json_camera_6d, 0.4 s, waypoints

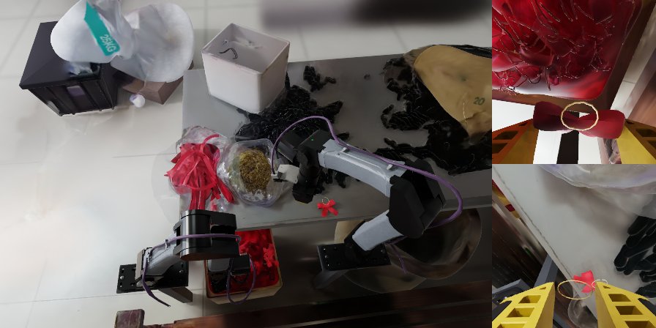R 182 91 889, 5 56 83, 37 -78 50, 30. L -95 398 1016, -5 48 88, 30 84 -45, 62. Camera 915, -1 -52 -85
{"right": {"position": [0.182, 0.091, 0.889], "rotation": [-0.930, -0.278, 0.242, 0.365, -0.783, 0.504], "gripper": 0.030}, "left": {"position": [-0.095, 0.398, 1.016], "rotation": [0.954, -0.239, 0.182, 0.297, 0.844, -0.447], "gripper": 0.062}}

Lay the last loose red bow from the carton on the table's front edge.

{"right": {"position": [0.183, 0.114, 0.920], "rotation": [-0.884, -0.398, 0.245, 0.467, -0.762, 0.448], "gripper": 0.025}, "left": {"position": [-0.101, 0.366, 0.962], "rotation": [0.952, -0.225, 0.206, 0.297, 0.842, -0.451], "gripper": 0.056}}
